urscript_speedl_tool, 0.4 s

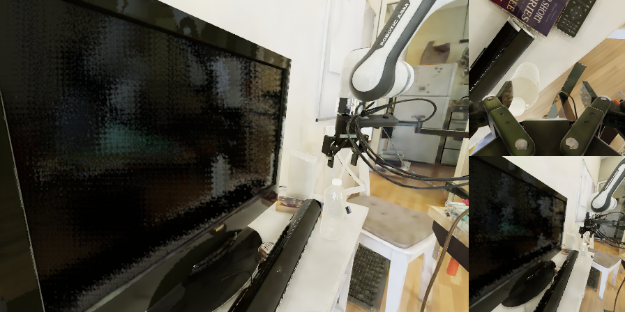R 355 210 726, 1 100 7, 98 -3 21, 82. Camera 434, 0 25 97, 100 -2 0

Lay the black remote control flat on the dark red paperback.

speedl(in_tool([0.148, 0.086, 0.192, -0.20, -0.07, 0.71]), a=5)
rq_move(20)
